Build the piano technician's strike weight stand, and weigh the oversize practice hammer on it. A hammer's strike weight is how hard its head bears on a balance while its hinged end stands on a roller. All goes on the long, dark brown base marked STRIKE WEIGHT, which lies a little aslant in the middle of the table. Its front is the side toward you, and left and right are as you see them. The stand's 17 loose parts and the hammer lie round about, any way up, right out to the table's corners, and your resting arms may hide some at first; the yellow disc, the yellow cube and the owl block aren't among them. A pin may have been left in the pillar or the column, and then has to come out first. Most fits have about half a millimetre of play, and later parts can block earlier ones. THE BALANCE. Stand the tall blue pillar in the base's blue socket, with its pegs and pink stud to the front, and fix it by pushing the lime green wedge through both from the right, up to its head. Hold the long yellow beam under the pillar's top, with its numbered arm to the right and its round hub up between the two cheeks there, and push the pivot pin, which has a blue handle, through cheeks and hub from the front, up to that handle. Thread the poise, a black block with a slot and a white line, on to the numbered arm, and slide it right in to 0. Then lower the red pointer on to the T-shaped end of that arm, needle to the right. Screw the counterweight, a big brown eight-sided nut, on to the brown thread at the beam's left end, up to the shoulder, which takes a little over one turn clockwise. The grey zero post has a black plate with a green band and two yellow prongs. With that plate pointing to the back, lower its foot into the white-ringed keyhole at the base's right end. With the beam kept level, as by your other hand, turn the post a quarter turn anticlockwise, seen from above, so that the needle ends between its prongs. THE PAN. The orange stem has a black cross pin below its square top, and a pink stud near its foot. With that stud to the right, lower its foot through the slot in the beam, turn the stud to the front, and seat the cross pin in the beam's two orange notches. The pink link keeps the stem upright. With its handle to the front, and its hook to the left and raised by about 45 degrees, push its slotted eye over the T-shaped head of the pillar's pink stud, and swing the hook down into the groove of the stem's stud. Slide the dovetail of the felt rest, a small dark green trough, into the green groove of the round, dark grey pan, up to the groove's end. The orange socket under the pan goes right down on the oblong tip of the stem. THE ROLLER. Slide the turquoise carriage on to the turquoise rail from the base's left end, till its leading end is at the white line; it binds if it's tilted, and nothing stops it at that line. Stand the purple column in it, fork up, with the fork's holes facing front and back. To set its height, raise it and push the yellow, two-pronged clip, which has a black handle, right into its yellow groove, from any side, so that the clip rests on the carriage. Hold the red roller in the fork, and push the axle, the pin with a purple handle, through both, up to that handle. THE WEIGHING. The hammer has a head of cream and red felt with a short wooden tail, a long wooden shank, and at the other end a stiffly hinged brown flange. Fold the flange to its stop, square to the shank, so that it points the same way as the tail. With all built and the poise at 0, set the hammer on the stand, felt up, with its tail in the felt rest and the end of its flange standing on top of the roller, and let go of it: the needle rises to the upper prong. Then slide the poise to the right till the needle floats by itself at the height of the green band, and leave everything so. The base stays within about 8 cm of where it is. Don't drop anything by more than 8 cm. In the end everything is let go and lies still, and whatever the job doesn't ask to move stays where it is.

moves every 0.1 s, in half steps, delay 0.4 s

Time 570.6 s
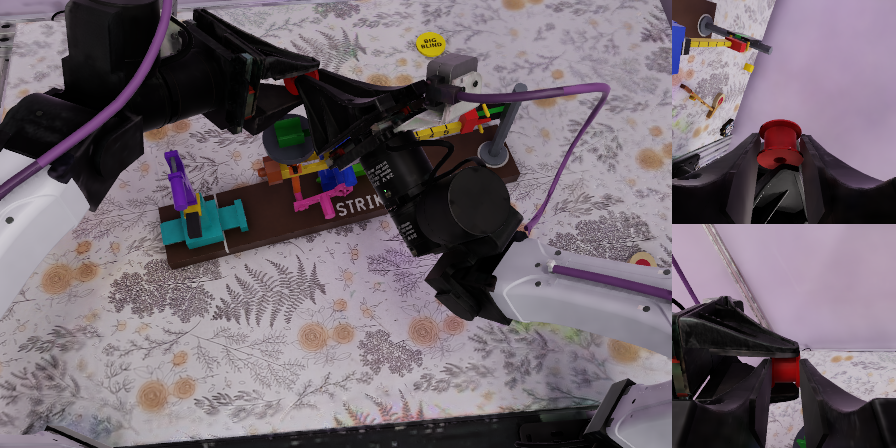C565 R495625350451460578565543563022 L493629350565545561524412540029

R498504498
R498504498
R498504498
R498504498
R498504498
R498504498
R498504498
hold
R498504498
hold
L502498500502502500515
L502498500502502500515
L502498500502502500514
R506500503 L500498504
R512498505498506502490 L497500508
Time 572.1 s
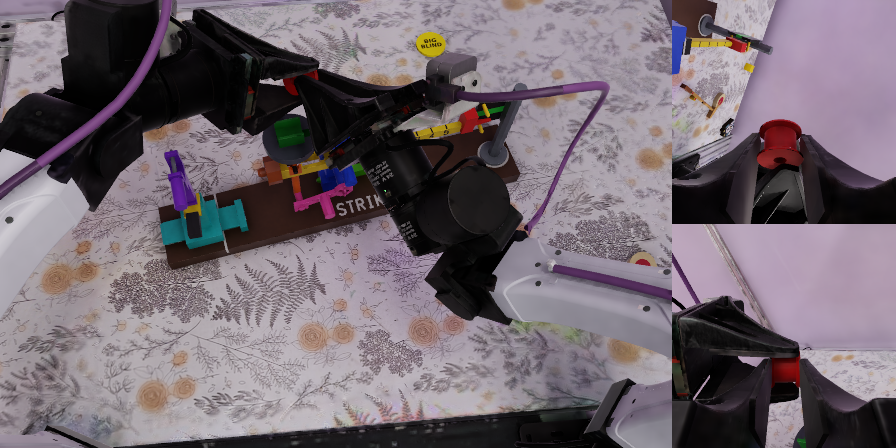C565 R495625350451460578565543563022 L493630350565545561524412540029

R512498505498508502490 L495500508
R510496505498506502490 L495500508
R510496505498506502490 L495500508
R512496505500506502490 L497498508
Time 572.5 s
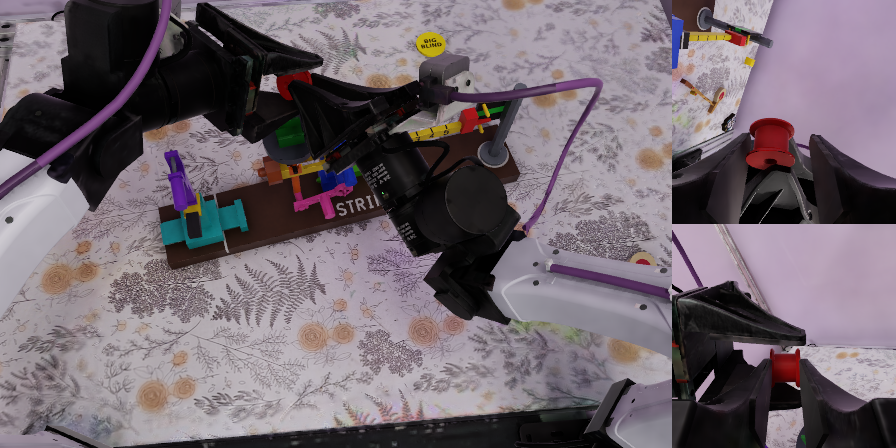C565 R493626349448461576563542565022 L494629349567545559525411539043

R508494503 L497500506
R506494501 L497498506
R504492500
R504492498
R502492498
R500492496
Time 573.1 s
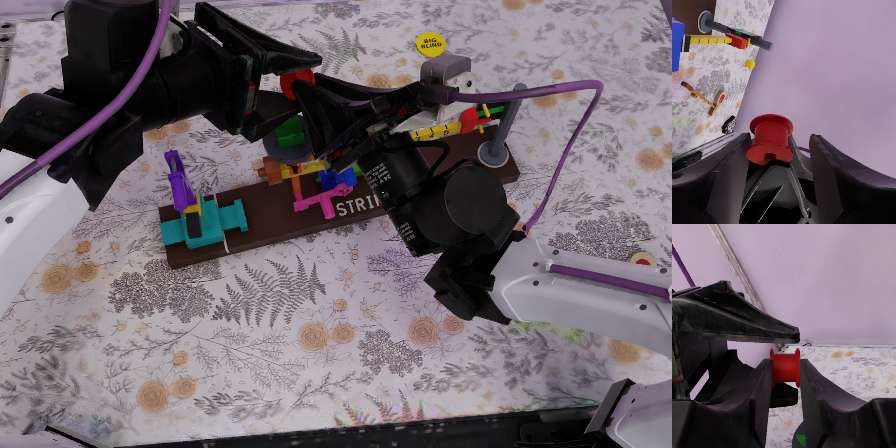C565 R494626350449461577565542563022 L493629350566545560525411539043

R500494496
R500494498
R502496498
R500496500
hold
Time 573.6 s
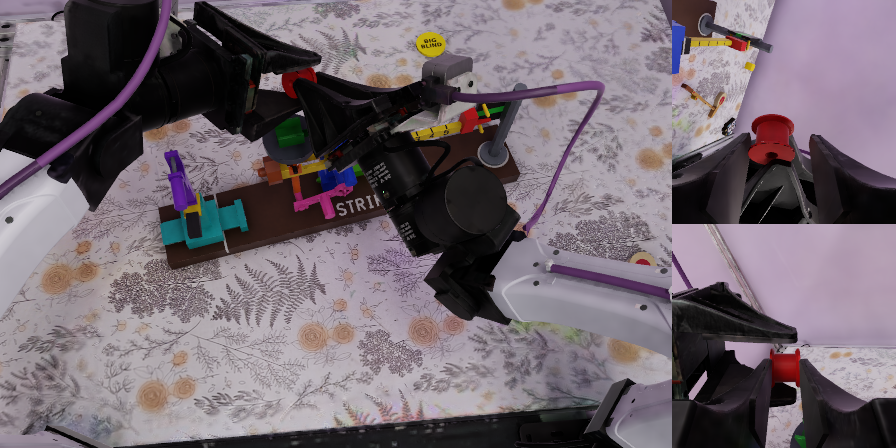C565 R494626350450461578565542563022 L493629350565545561525411539043

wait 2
L489492489
L478484480
L480486478
L475480468
L473476462
L471478459
L473484460
L477486464
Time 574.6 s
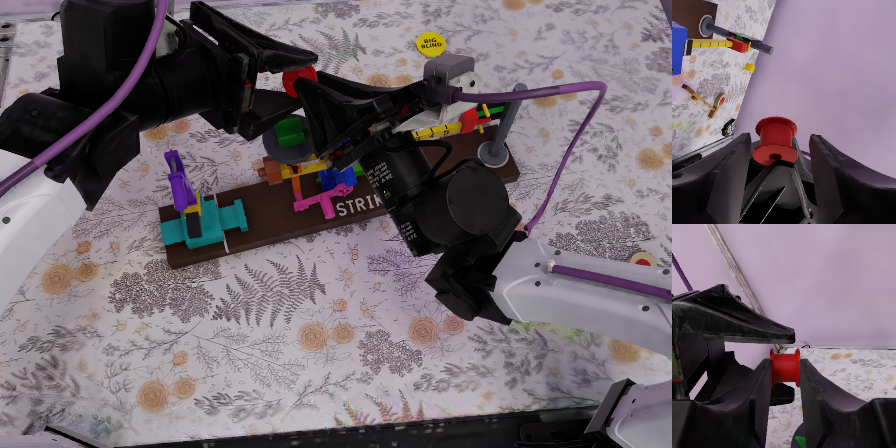C565 R494625350450461578565542563022 L492629350565545561524411539043

L485492467
L487496467
L485496469
L483496466
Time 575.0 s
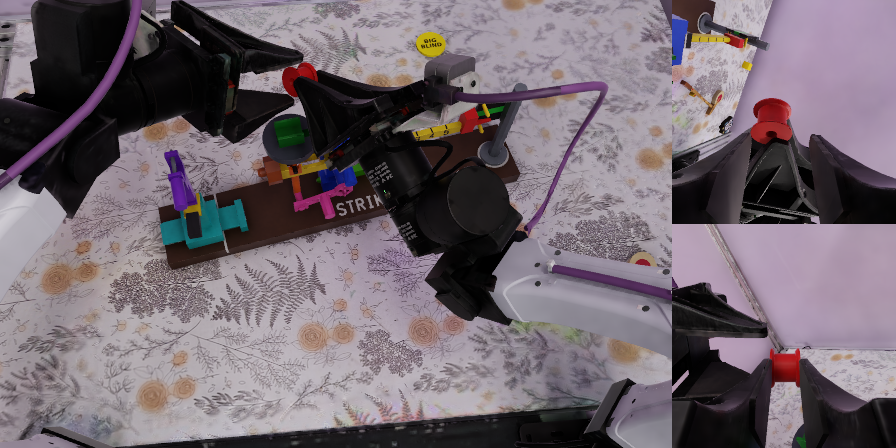C565 R494625350450461577565542563022 L489626348565544562523411539043

L483496468
L488498471
L492500473
L494502477
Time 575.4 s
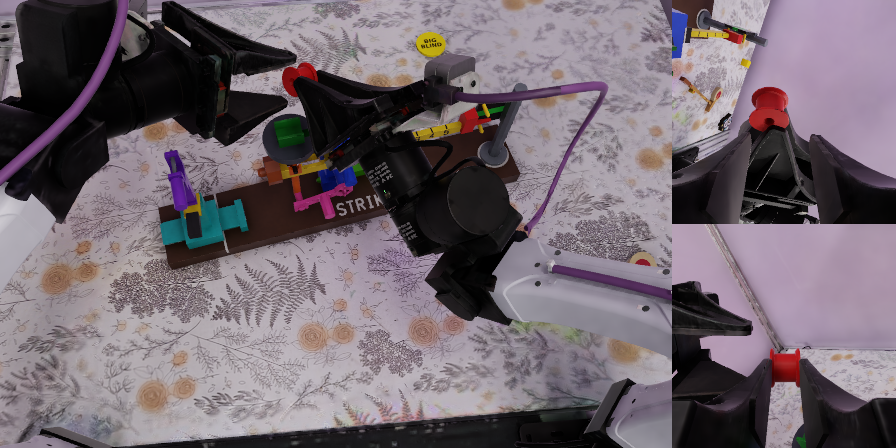C565 R494625350450461577565542563022 L487625346565544562523411539043

L494504477
L494502479
L494502481
L495504486
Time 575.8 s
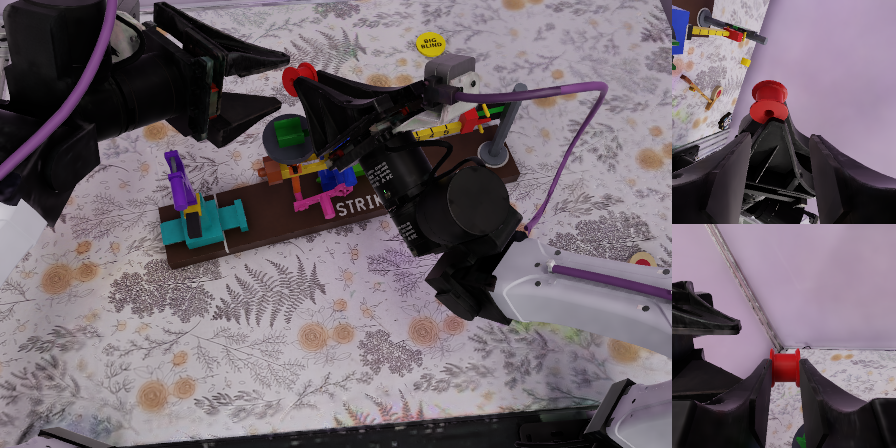C565 R494625350450461577565542563022 L486624345565544562523411539043

L499510492
L500512498
L500512502
L502506504
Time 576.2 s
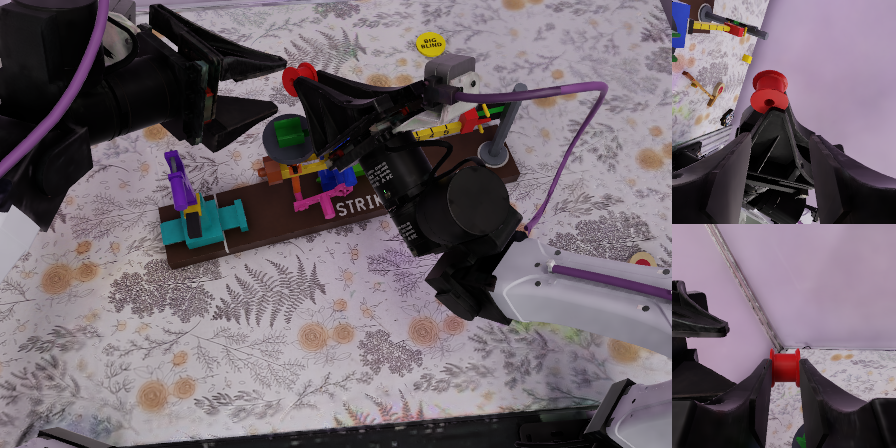C565 R494625350450461577565542563022 L485623343566544561524411538043

L502502504
L502502504
L502502504
L502502504
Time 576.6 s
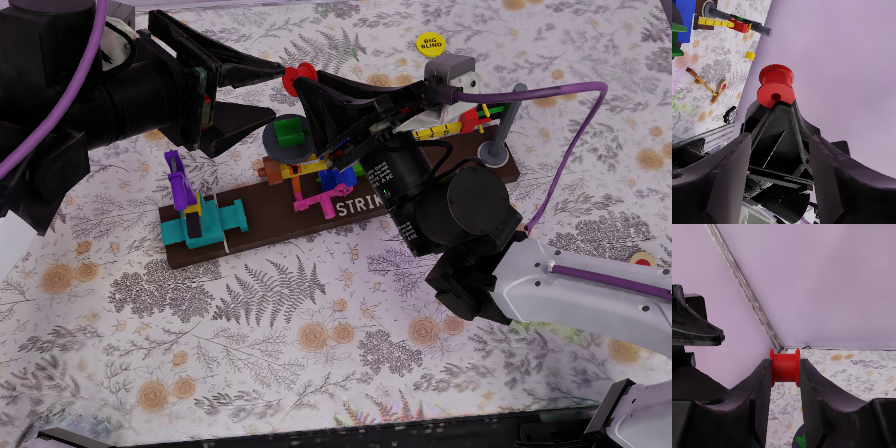C565 R494625350450461577565542563022 L485624342566545560524411539043

L502502504
L502502504
L502502504
L500502504
L500502504
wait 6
R515502485494496497490 L487490489
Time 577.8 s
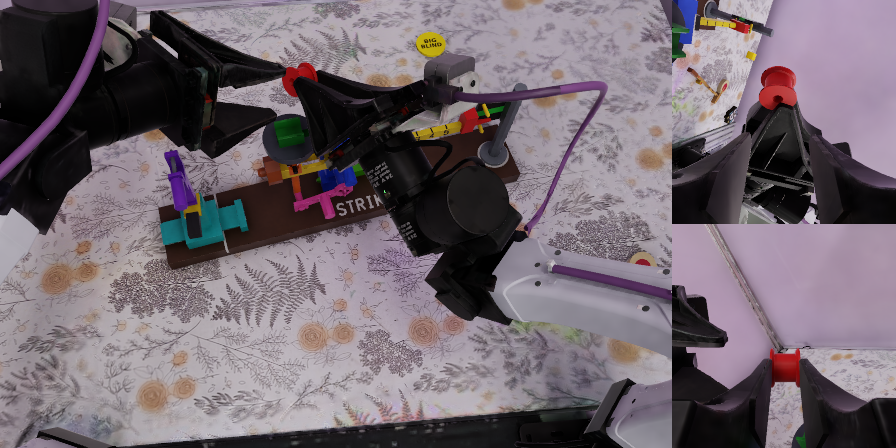C565 R494625350450461577565542563022 L485624342566545560525411539043

R528502472490492495490 L472482475
R540516457479484492490 L470478479524514506500
R545536448471476489490 L476476478549530514500
R536570453459472484490 L493482485580548525500
R523602464452470480490 L506488497604558531500
R511624467444470477490 L514488503621562535500
R507634466440470477490 L513486507633562538500
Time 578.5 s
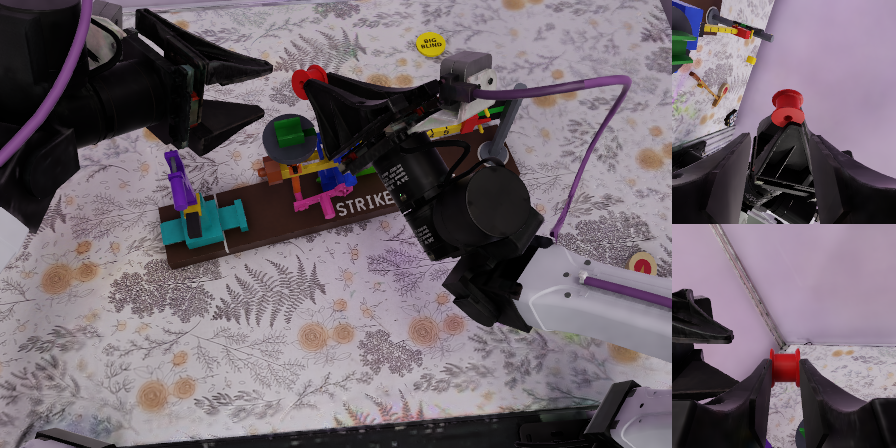C565 R498622346448463577563543564022 L482624342565544562525411537043

R509632461435472480490 L513488507639558538500
R514626459433474484490 L512492505643554538500
R518624453427476486490 L510496499643550538505
R522624450421478487490 L509496493645546539505
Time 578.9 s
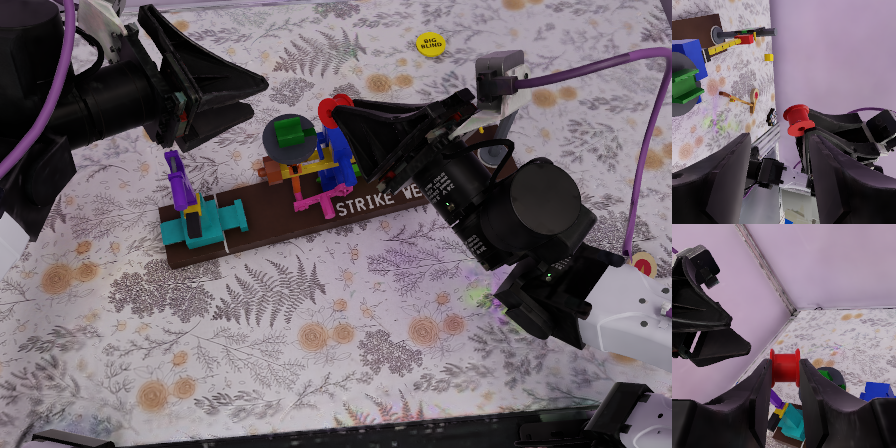C565 R503627341438478575559550563022 L481626343575529559541409493043

R525620444415480489490 L507496485647542537500
R525608438410484492490 L508498479650538535500
R526588434404488498490 L509502469650534531500
R526568430400492501490 L509498461650532529500
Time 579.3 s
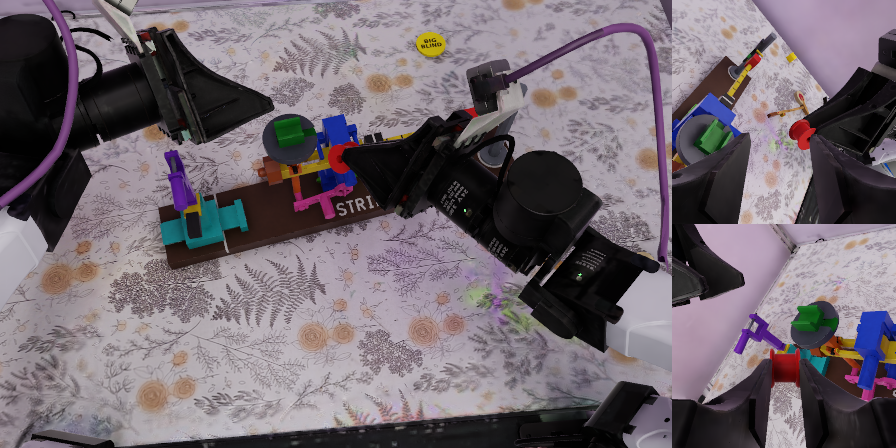C565 R506640336429503570557562554022 L482629345586509550545439435045

R526552426393498503490 L511498447650530525500
R527546420387500502490 L513494437653528523500
R523538416377506503490 L514498427647526519500
R521532416369510503490 L515496423641524514500
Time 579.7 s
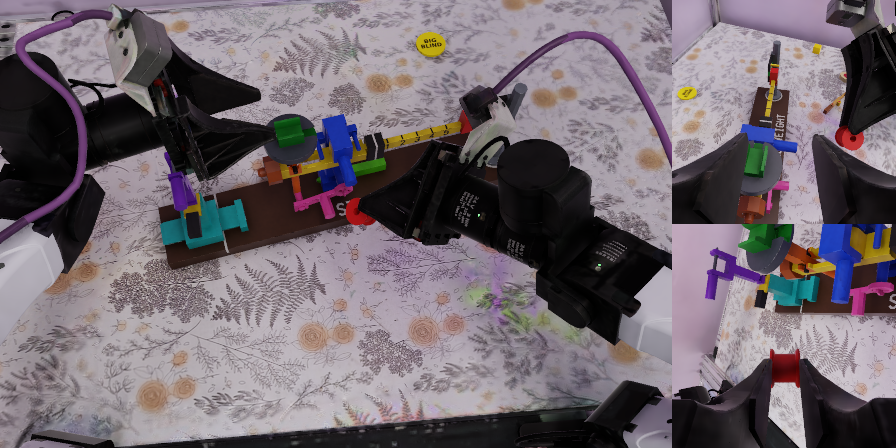C565 R510655329426534558558576529022 L483632343594496535535498406047

R517512419361516502490 L517502417630522511500
R513494423357518502490 L519508415620522506500
R502472432353522501490 L522522406608520503500
R495460439349526501490 L527534400600518499500
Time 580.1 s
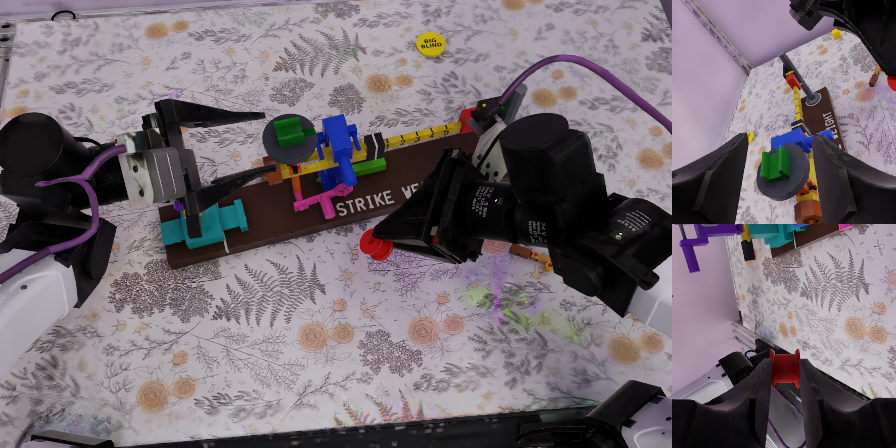C565 R513658320426556537557582490022 L483636336598490517520558421047

R482452454354526499490 L539522421573512496500
R475448470358526496490 L548498450551506496500
R463454483374522493490 L550480480530500497500
R459462492386518492490 L544482500514494497500
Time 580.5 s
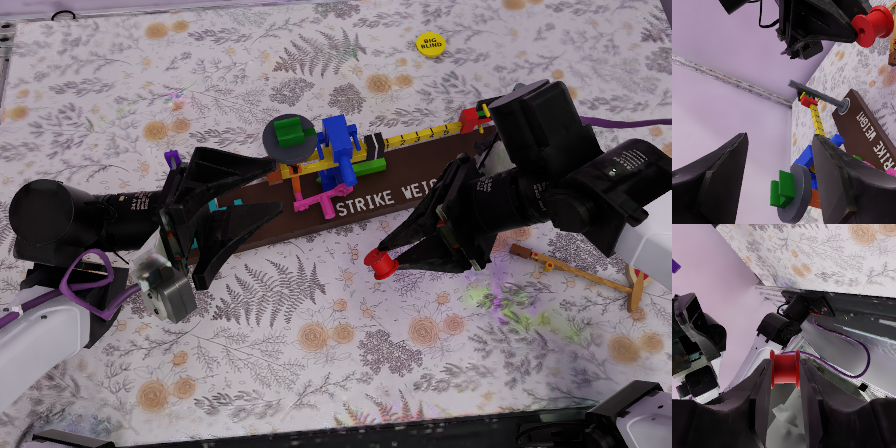C565 R514656312427569506553561441022 L486641324599489500510591460047

R462476495412512494490 L527490514502492498500
R464486493430506494490 L514492521498490500500
R479492486450504496490 L506490523498492500500
R487492483464502497490 L506490521496492500500
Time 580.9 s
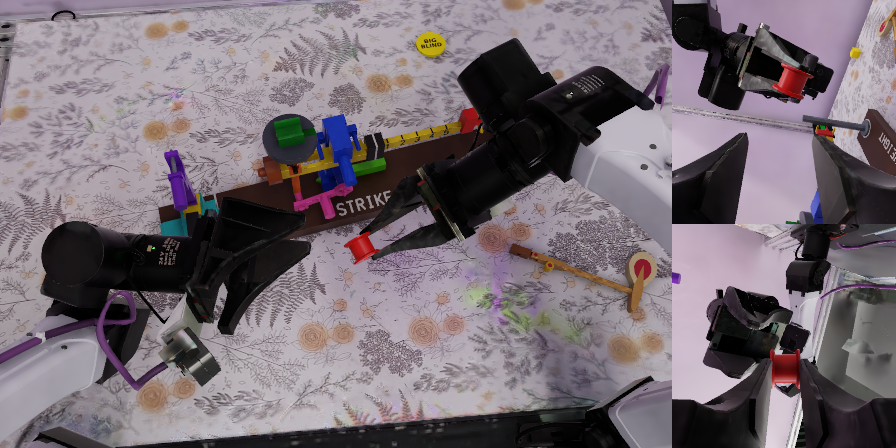C565 R508648312428565476546518413022 L494642312599489488509598485047

R498492482472504500490 L507488517498494500500
R499494484476504500490 L507488517496494500500
R499494484478502500490 L505490512
R499496484478502498490 L503494506
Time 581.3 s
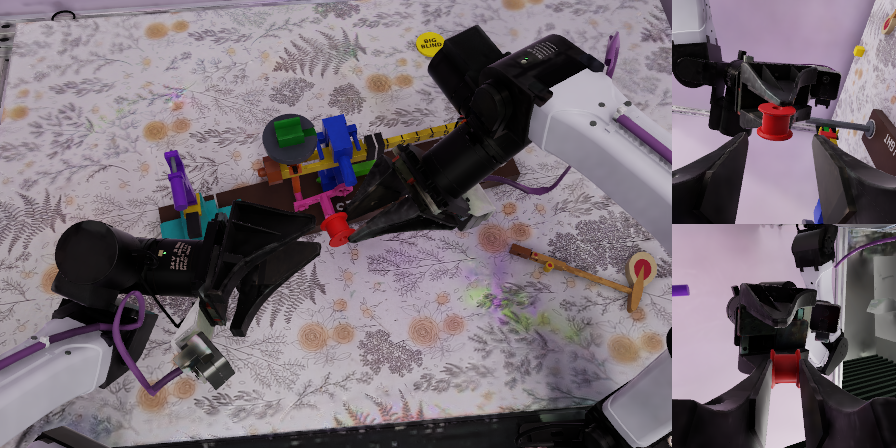C565 R503646314428559463543496410022 L496643313599489490509599486047

R501498486480502498490
R501500488484502499490
R501504494490500499490 L500494496
R500506496 L498494496
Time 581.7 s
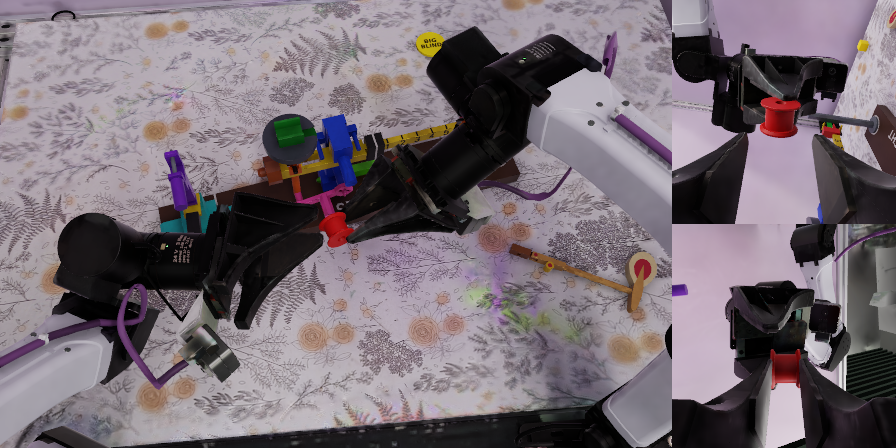C565 R503645313428557462542493410022 L496642315599489493510598486047

R500510498 L498494496
R502508498 L500496498
R502506498
R502504500
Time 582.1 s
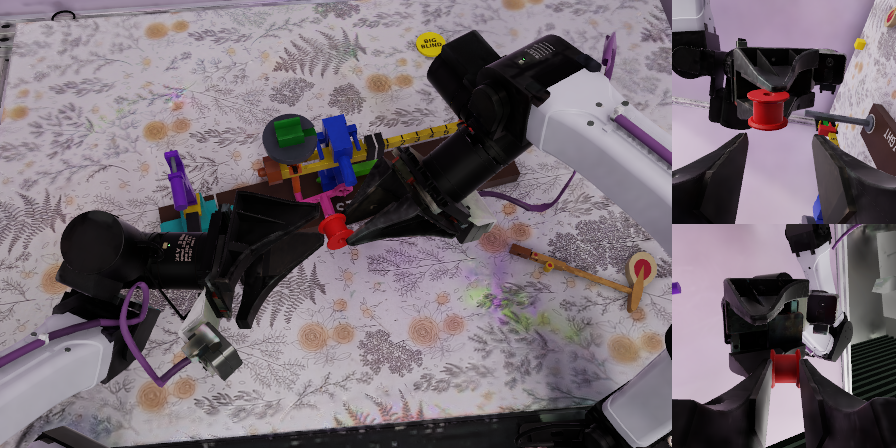C565 R503644312427554458541487410022 L496642315599489493510598484047

hold
hold
hold
L514496497502504500500
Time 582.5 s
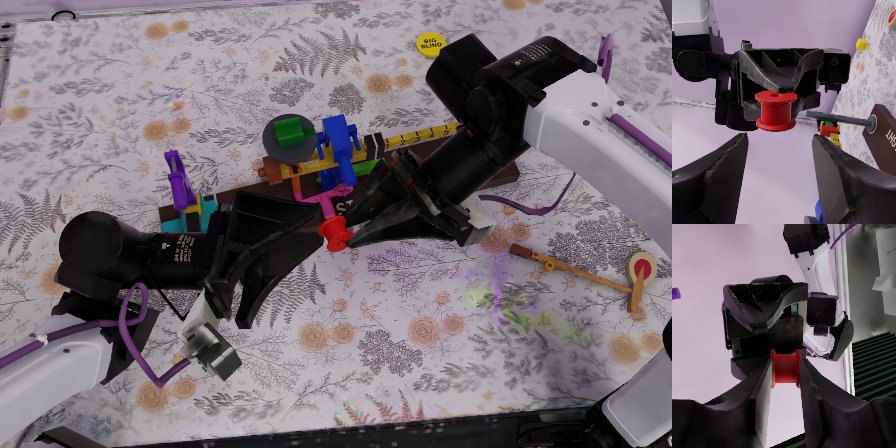C565 R503645312427554457541485410022 L496642315599489493510598484047

L527494494500504502500
L531496495
L528506502494500503500
L521512508494496503500
L519512510494496503500
L519514512494496503500
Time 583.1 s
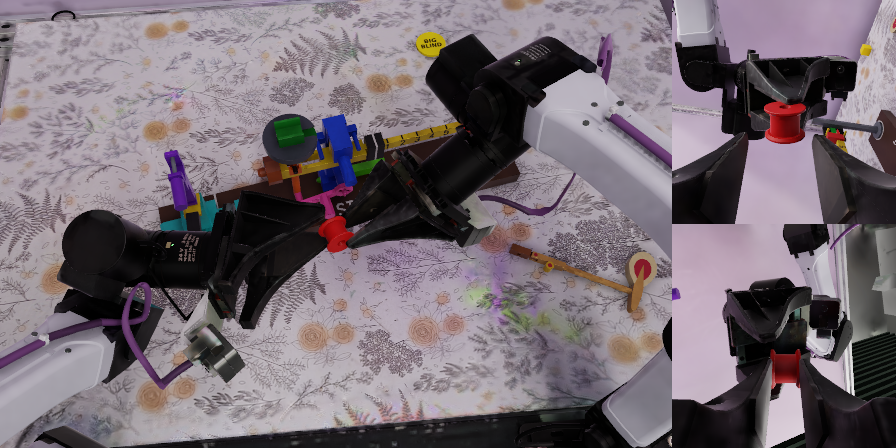C565 R503645312428554457542485410022 L499639313599488490510599487047

L517514512492496503500
L517516512492494503500
L515516511494494503500
L513516511494496503500
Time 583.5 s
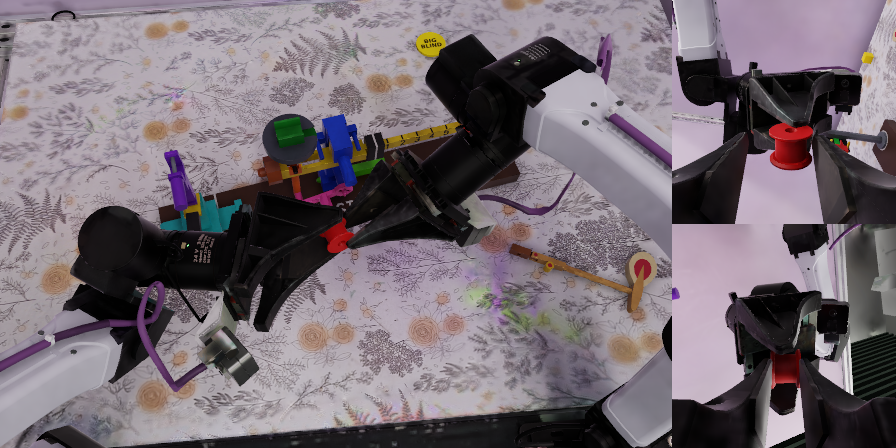C565 R503645312428554457542485410022 L502638312599489489510599487047

L509516513494496503500
L505516512494496503500
L503516510494496503500
L503516508494496503500
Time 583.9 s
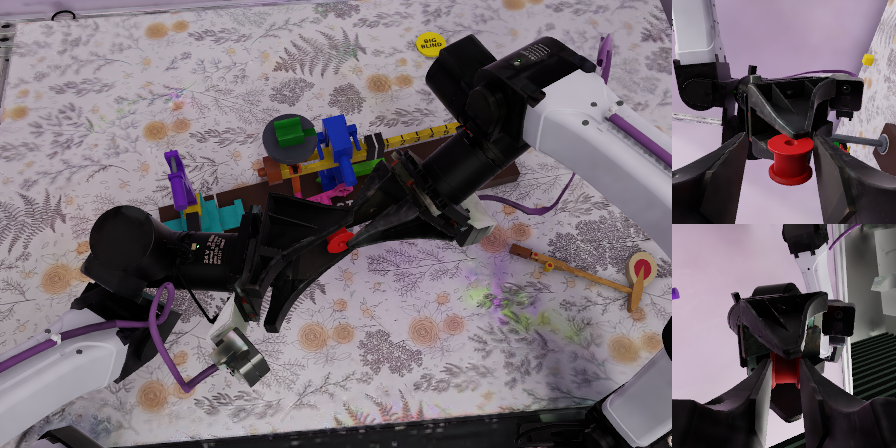C565 R503645312428554457542485410022 L505638312599488489510599487047

L503516508494498503500
L503514506494498503500
L501512506496498504460
L500504502498498502460
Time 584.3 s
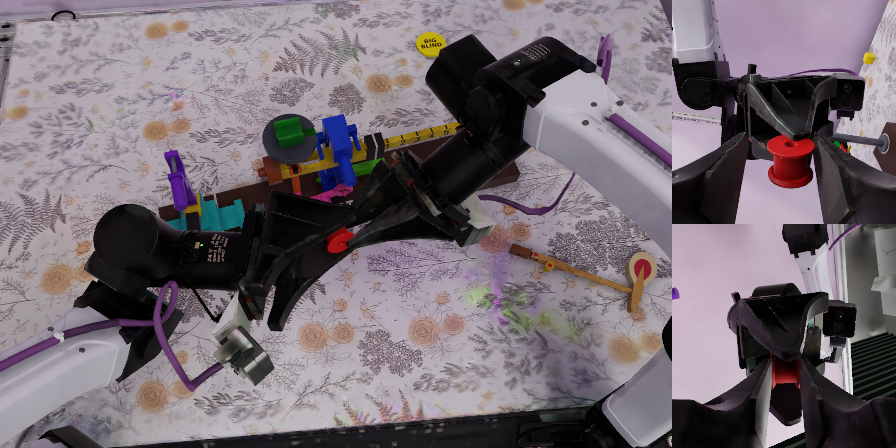C565 R503645312428554457542485410022 L505638313599488490510599487047

L500500500500500500464
L500498500500500500471
L500498500500500500471
L500498500500500500471
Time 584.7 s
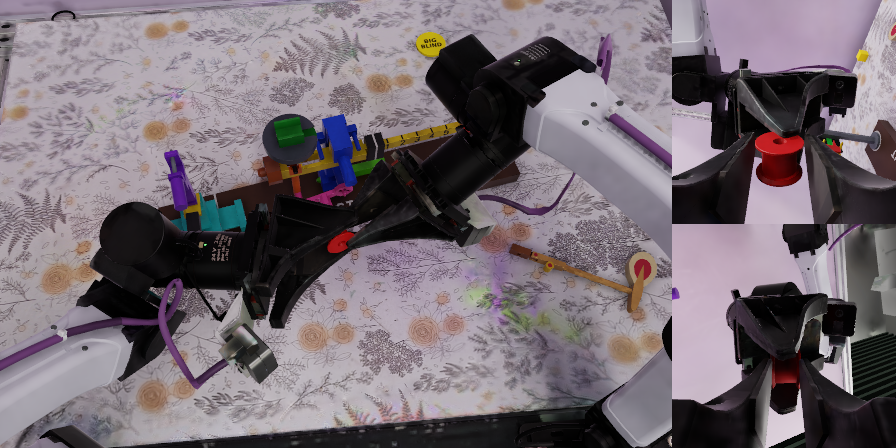C565 R503645312428554457542485410022 L506640314599490491509598484032

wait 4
R500500500500500498515
R500500500500500498515
R500500500500500500514
hold
L498498496
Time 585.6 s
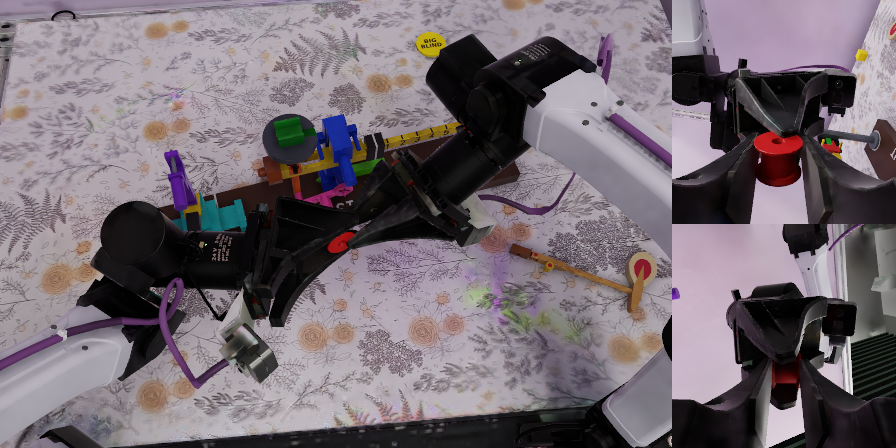C565 R503645312428554457542485410022 L506640314599490491508598484029

L498498498
L498498496
L498498496
L498498498
